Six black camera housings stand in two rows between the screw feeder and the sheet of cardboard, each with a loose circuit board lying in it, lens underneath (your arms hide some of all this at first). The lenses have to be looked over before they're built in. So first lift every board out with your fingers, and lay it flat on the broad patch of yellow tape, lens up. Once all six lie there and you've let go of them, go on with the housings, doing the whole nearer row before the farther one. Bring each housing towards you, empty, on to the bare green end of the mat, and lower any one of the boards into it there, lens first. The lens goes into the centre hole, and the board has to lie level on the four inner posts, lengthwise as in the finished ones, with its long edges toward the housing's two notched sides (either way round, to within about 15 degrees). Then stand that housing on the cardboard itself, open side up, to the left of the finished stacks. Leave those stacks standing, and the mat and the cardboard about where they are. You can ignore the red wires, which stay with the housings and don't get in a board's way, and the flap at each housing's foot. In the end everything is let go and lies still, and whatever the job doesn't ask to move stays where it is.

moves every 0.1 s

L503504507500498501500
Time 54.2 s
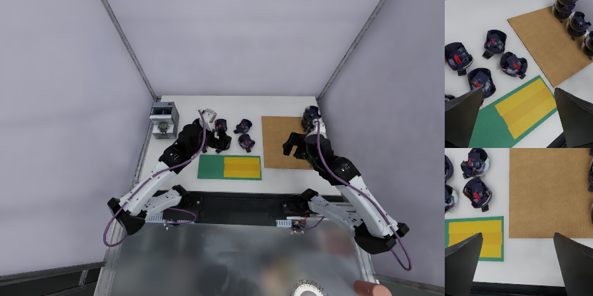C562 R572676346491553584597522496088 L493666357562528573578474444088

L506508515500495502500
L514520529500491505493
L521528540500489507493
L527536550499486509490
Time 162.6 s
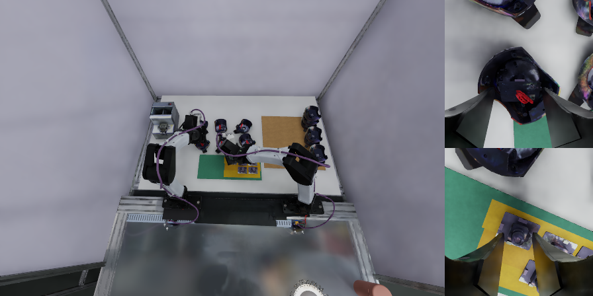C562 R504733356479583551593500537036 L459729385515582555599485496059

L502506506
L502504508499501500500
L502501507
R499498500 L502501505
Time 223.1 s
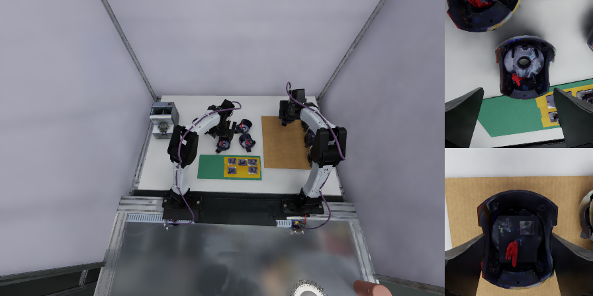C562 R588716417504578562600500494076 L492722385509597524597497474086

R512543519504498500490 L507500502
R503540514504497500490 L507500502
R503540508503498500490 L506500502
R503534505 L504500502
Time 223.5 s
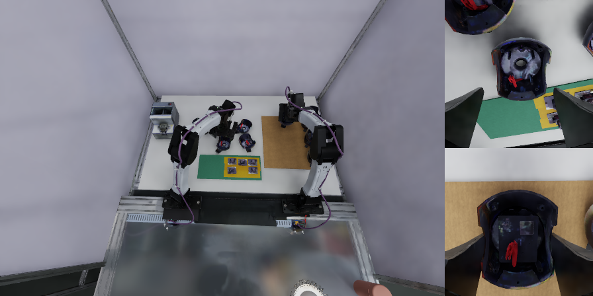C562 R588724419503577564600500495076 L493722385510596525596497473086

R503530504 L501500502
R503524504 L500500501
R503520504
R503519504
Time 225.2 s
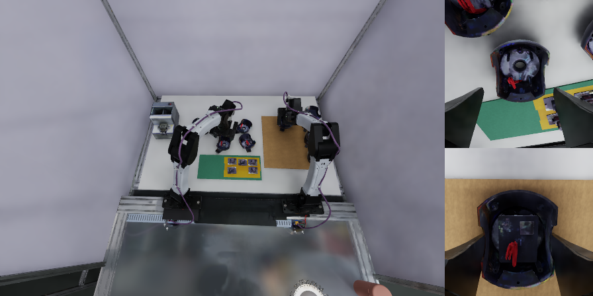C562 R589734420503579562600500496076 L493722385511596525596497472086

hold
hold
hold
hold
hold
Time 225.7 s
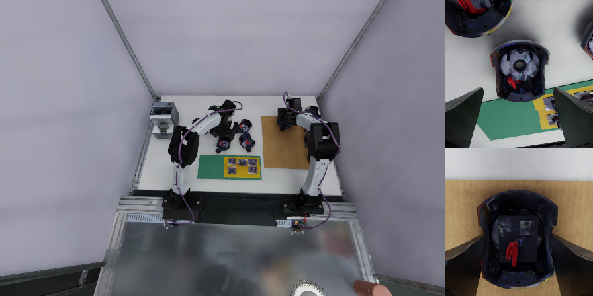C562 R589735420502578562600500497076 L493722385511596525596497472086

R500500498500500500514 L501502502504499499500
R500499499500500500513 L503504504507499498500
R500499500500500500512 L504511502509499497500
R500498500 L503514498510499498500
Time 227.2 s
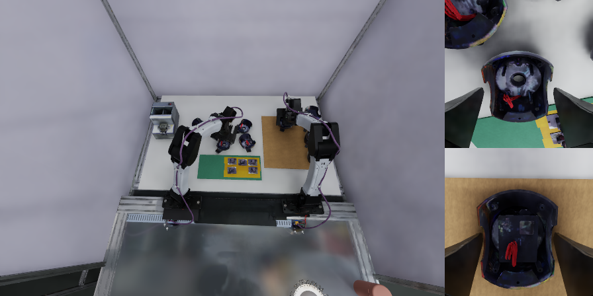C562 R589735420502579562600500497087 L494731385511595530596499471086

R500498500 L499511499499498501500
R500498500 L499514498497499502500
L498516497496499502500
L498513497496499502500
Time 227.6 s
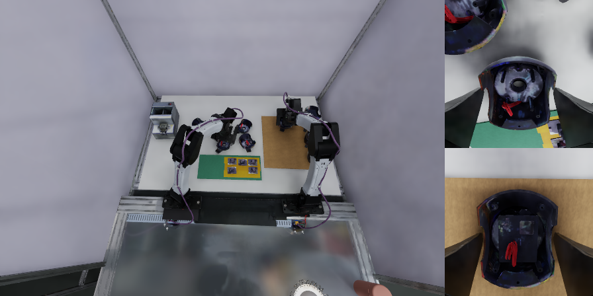C562 R589735420502579562600500497087 L494735385509595529596499472086

L499507498
L500502499
R500498501
R500498501
R500498501
R500498501
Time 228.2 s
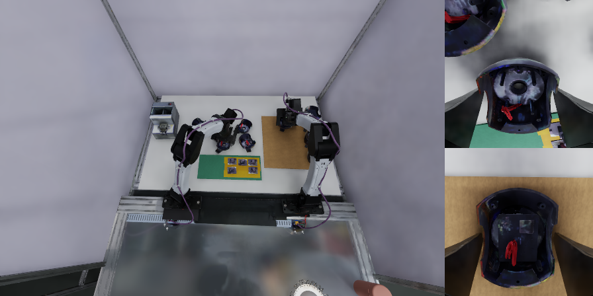C562 R589735419502579561600500497087 L494736385508596528596500472086

R500498502
R500498501
R500497502
R499498501
R500498502
R500498501
R500498501
R500498501
R500498501
R500498501
R500498501
R500498501
R499498501
R500498501
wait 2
R500490500502500500500 L501500501500500500478
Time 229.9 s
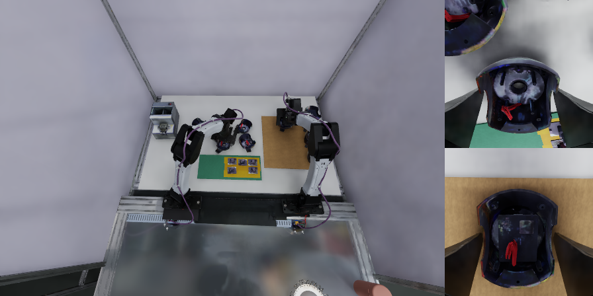C562 R589735420502579562600500497087 L494736385508596528596500473084

R500480499504500500500 L500500501500500500478
R499465498505500501500 L500500500500500500483
R499455496505500501500 L500501499500500500490
R490458486503497501500 L498493497499500501490
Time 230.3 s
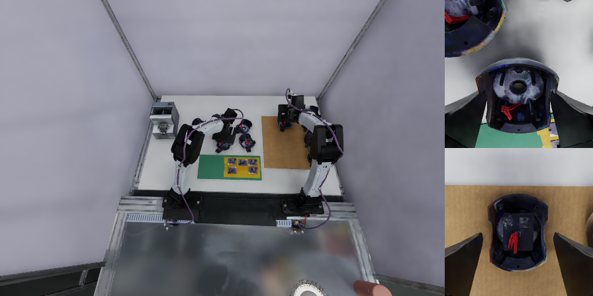C562 R589723420502574567600500497087 L494736385508596528596500473075

R481464478500493501500 L497485495498500501490
R463482459498486500488 L497469495
R448499442496481500488 L498453496
R435517427493476499482 L497441496501497500490
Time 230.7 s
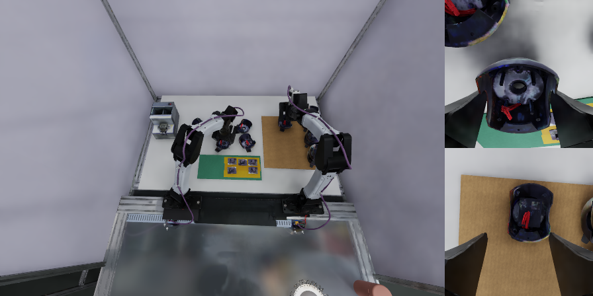C562 R581711410495571570600501507075 L494730385506597525596501473075

R431522425493474500491 L495433493502494499490
R435521429494475500485 L482446475503482499490
R438519430495476499491 L471461458504471499490
R439517431496477499485 L459481439503461500490
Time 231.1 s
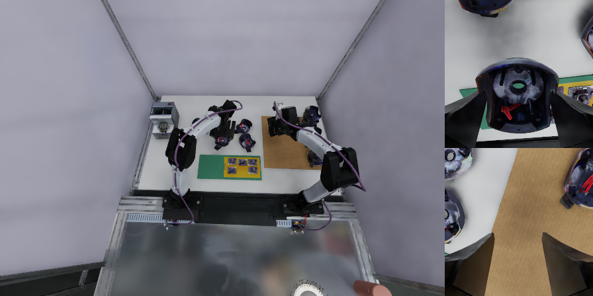C562 R561712388477573565595501532058 L491717379504596528599499488075

R439518430496477499491 L454495430501456501490
R442519431495477499486 L456502434502454501490
R444520432495478498492 L459504440503454501490
R454527441495484498491 L467511454504461499490
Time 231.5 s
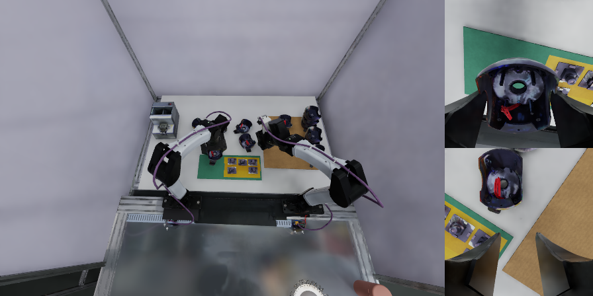C562 R542711369460571558583501556044 L480717358493596527596500527075

R463534447494489497500 L473518464505468498490
R478539462494496497500 L481528479506479498490
R488538475495501497500 L489534491507487497490
R495531486497503498500 L495530499508493498490
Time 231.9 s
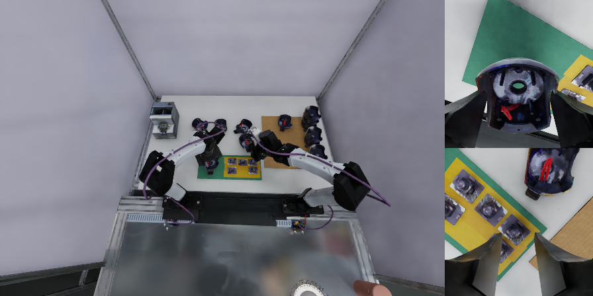C562 R533716357455574551577502564041 L474726349488596525589499546075

R498527491497504498500 L498524503508496498490
R500524494497504498500 L498514504507498498490
R501522495497503497500 L497509503506498499490
R502522495497503497500 L496505502504499500490
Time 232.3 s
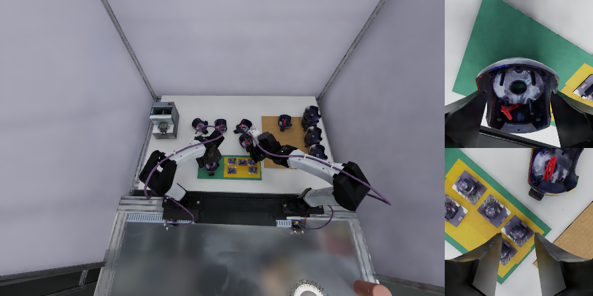C562 R532717356455573552577503563041 L475730350490595528588496547075

R502523495497502497500 L495503501503499501490
R503523495497502496500 L494502500503499501490
R503523495496502496500 L493502499502499502490
R503521495496502496500 L493506499501499503490
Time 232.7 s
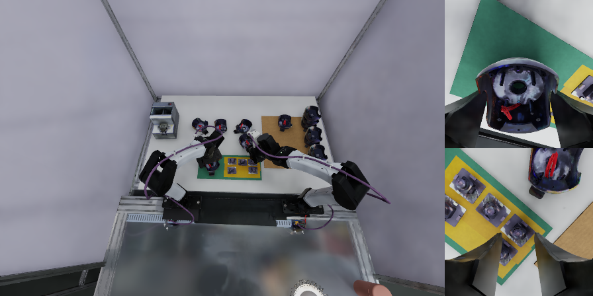C562 R533720355457574551578502562041 L475731350490595529588495547075

R502515497497501497500 L494508499499499504490
R501508498 L495510499498499504490
R500501500 L497511500497500504490
R499498501 L497511500497500504490
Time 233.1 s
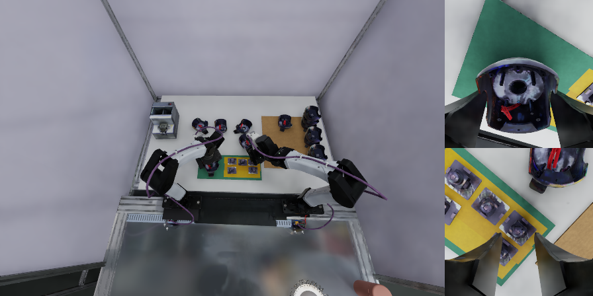C562 R533723355459576550579502562041 L474733350487595527588498548075

L498509500498500503490
L498505501
L499503501
L498503501
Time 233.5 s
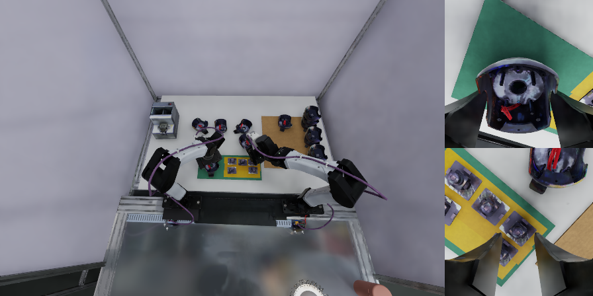C562 R533723355459576550579502562041 L474734350487595527588499548075

L498503501
L498503500
L498503500
hold
hold
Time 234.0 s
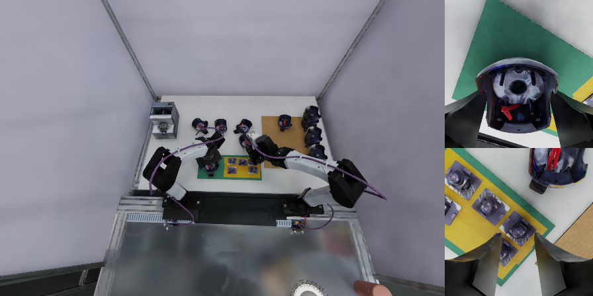C562 R533723355459576550579502562041 L473735350485595526588500548075

hold
hold
R500506499498500499500 L500500500499500500514
R500513498496500497500 L500500500499500500513
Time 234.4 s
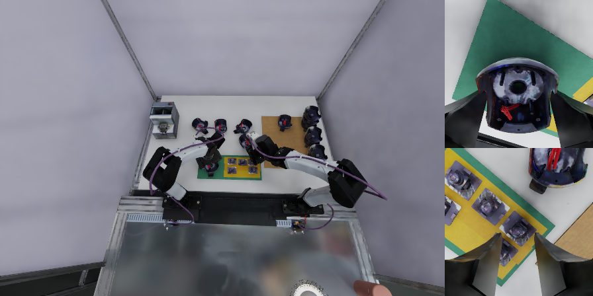C562 R533723355459576550579502562041 L473735350485595526588501548081

R500521498494500495500 L500500500500500500511
R499526499493500494500
R498523500494500495500
R497516501495500496500
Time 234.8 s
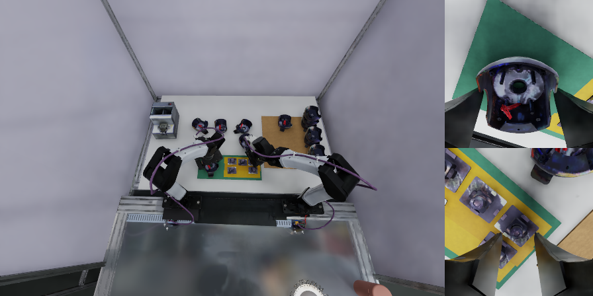C562 R534732353465583544579501561041 L473735350485595526588501548087

R495507503
R494502504
R494498504
R494497504
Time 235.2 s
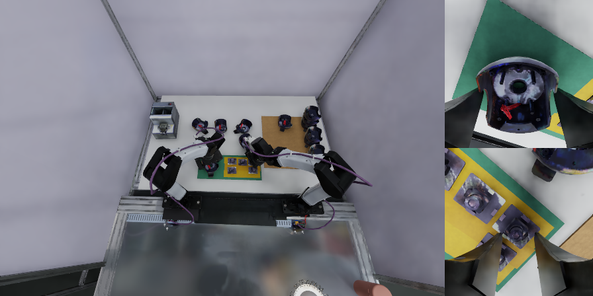C562 R535734353466584542579500561041 L473735350485595526588501548087

R494496504
R494496504
R494496504
R494496504
R494496504
R495497503
R497498502
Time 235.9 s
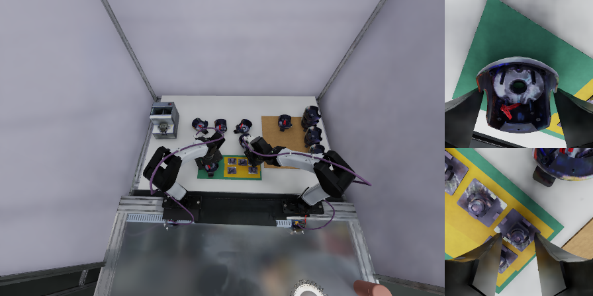C562 R533733354466583543579501562041 L473735350485595526588501548087

hold
hold
hold
R499500500500500500466 L500492500503500498500
R500500500499500500466 L500485500505500496500
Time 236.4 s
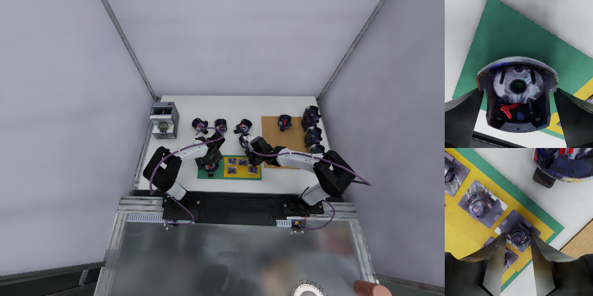C562 R533733354465583543579501561023 L473734350486595527588499548087

R500500500499500500476 L499474498509500493500
R500501499499500500492 L496468494510500492500
R501501499499500499492 L496462492506500494500
R501501499500500500492 L498458492502501496500
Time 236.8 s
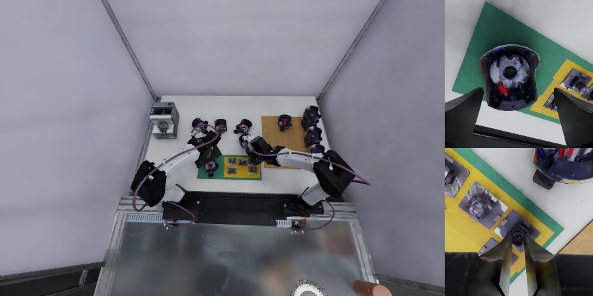C562 R533733355465583543579501561015 L474722351495592540587484547087

R503494497499500499490 L512461497502503488500
R505487495498500498490 L528460505506505477500
R505469494497500498490 L538464506510507466500
R503453493497500499490 L545465509513508460500
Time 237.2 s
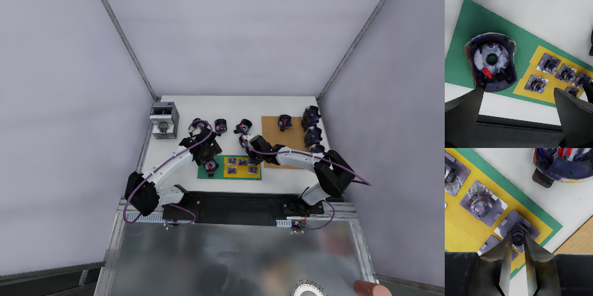C562 R533730355467585542579501561015 L479710351513587547583464543087

R500446494491505507490 L549469510514510457496
R498448493485510514490 L551471509514511457500
R499463492476516519490 L551469510515511456495
R502475492469520522490 L551464511516510456500
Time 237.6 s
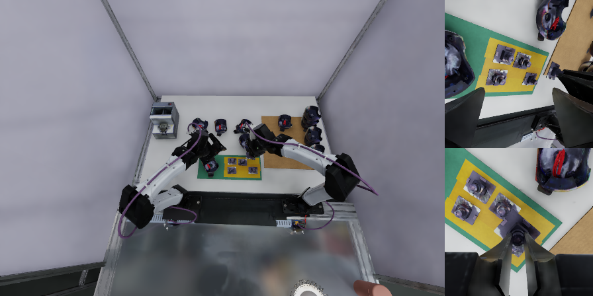C562 R530714357458583538583518553015 L489705353544570556567432532083

R501480491466522524490 L547462511516510457500
R496482491465522525490 L545460511516509459500
R493483491464522526490 L540460510516509462500
R491482492464522527490 L536460508516508465500
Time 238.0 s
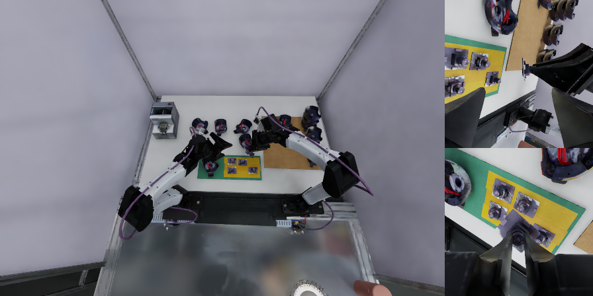C562 R529708358447581526584548523015 L498700356565545561542411520082

R491479494464522528490 L533462506515508467500
R491476496465522529490 L531464504514508469500
R490474498466522529490 L529466501513509472495
R490472499467522530490 L527467499513509474495
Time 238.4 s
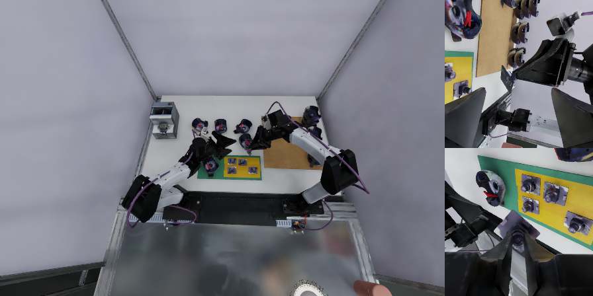C562 R528702359433572517571569486015 L505696359574523563520403512079

R489473501467523530490 L522470497512508477500
R490475502467522531490 L518475495510507480500
R493479499467522529490 L514479493508507485500
R494478499469521528490 L511482492507506488500
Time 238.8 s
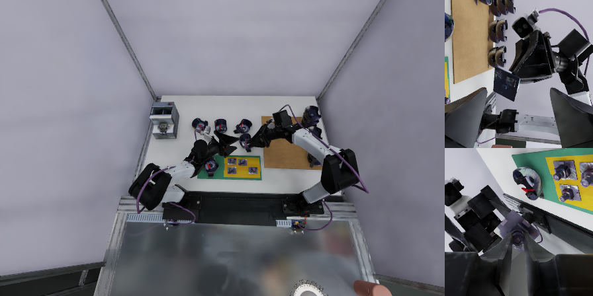C562 R525698361421559515545574450015 L509692361578509562506400506078

R496477499475518525490 L508487492506506491500
R497475499480515522490 L507492492504506494500
R499477498486511517490 L505497492503505496500
R501481497490508513490 L504498492502505497500
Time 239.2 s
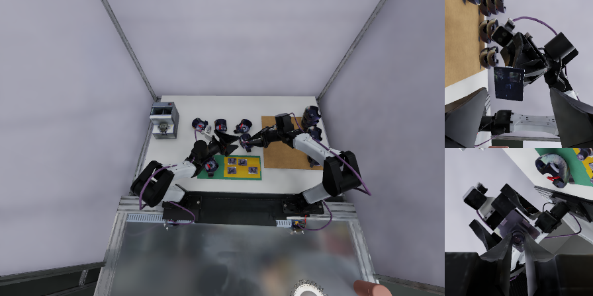C562 R523694362415549518523567430015 L510690361578503562502400503078

R502487496493505509490 L504498491502505497500
R503492494495503507490 L504500491502505498500
R504494493497501505490 L504501491501505499500
R505496492498500504490 L504501492501505499500
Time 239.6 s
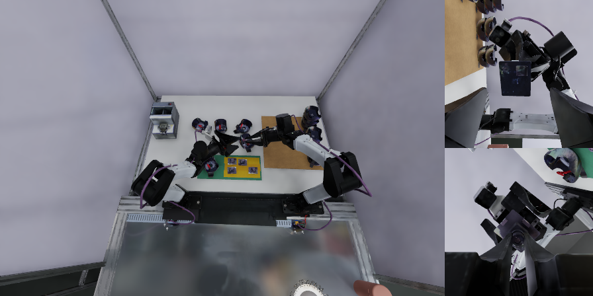C562 R523692363413546520517564425015 L511690360580502560500400503078

R505496492499499503490 L503499494501504499500
R505496492500499503490 L502498497
R504497493
R503498495
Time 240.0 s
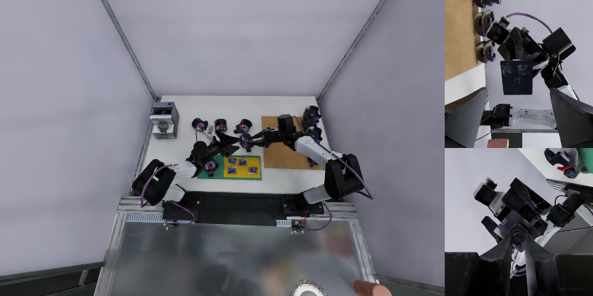C562 R524691361412544519516565425015 L512689359582500558499400502078

R501499498
hold
hold
R500502500
R500502501
R500502500
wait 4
L506500503
L513500505500501500500
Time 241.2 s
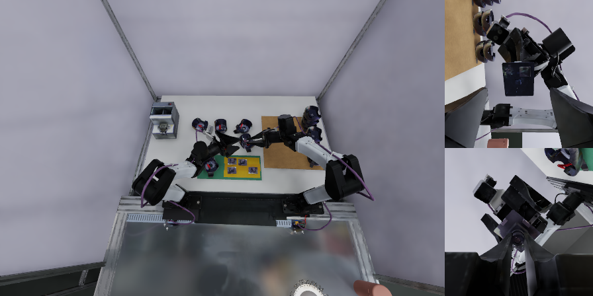C562 R524691361412543519516565425015 L512690358582501557500400502078

L518500506499502501500
L521495508500503500500
L517486509503502498500
L513486508503501498500
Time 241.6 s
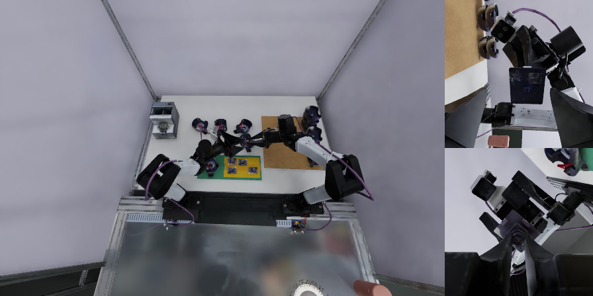C562 R524691361412543519516565425015 L517692359584504554502400505078

L508490506502500498500
L506490504502500498500
L505489505503500498500
L504488505503500498500
L504488505503500498500
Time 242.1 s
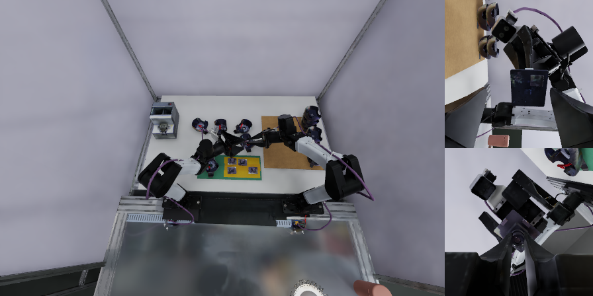C562 R524691361412543519516565425015 L518692359584504554502400505078

L504488505503499498500
L503490504503499498500
L502495502
L501498501
